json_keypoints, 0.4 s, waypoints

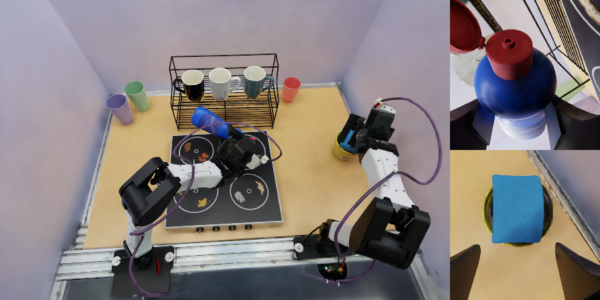R 316 -462 163, 66 -43 -62, -55 -84 0, 84. L 393 -7 148, 92 -11 -37, -27 49 -83, 53. Camera -129 27 879, 52 -2 -85, -7 -100 -2
{"right": {"points": [237.5, -409.8, 237.0, 345.0, -418.1, 162.9, 287.7, -505.3, 163.0]}, "left": {"points": [282.7, 6.3, 192.0, 383.6, 10.4, 117.7, 403.3, -24.9, 178.0]}}

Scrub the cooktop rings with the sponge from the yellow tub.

{"right": {"points": [237.6, -409.8, 237.1, 345.1, -418.1, 163.0, 287.8, -505.4, 163.1]}, "left": {"points": [283.4, 5.2, 198.8, 391.0, -3.3, 143.9, 399.1, -18.3, 171.9]}}
